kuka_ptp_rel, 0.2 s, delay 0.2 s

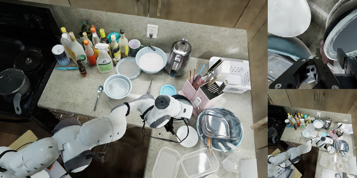R joints -27 63 3 -53 -12 148 7, 822 -406 121, 43 -30 -85, 44 90 -10, 36. Camera 325 -451 1223, 34 31 -89, 66 -75 -1

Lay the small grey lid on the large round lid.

PTP_REL {A1 -0.01, A2 0.36, A3 -0.02, A4 0.23, A5 0.01, A6 0.11, A7 -0.01}
GRIP(36.0)
